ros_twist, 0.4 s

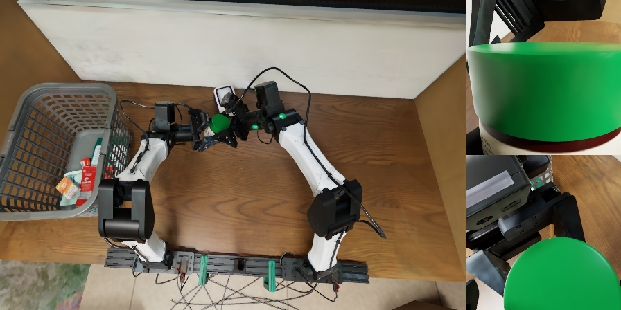R 410 84 256, 7 88 -47, 96 -18 -20, 97. L 413 96 212, 26 -93 -27, -96 -27 1, 64. Camera 26 36 908, 40 0 -92, 6 -100 2

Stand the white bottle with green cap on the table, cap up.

right_twist: {linear: {x: 0.000, y: 0.002, z: -0.001}, angular: {x: -0.01, y: 0.00, z: 0.00}}
right_gripper: {position: 0.097}
left_twist: {linear: {x: 0.000, y: 0.000, z: 0.000}, angular: {x: 0.00, y: 0.00, z: 0.00}}
left_gripper: {position: 0.057}
